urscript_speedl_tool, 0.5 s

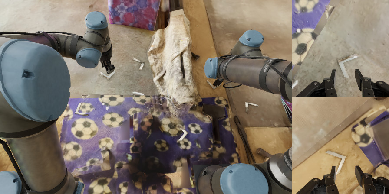R 433 807 509, 0 100 -1, -56 -1 -83, 45. L -135 795 546, -1 100 3, -58 -3 82, 45. Camera 872, 7 89 44, 100 -8 0

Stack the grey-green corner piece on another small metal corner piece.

speedl(in_tool([-0.019, -0.007, 0.051, 0.02, 0.02, 0.56]), a=5) # right
rq_move(126) # right
speedl(in_tool([-0.023, -0.001, 0.049, 0.03, -0.02, -0.53]), a=5) # left
rq_move(126) # left
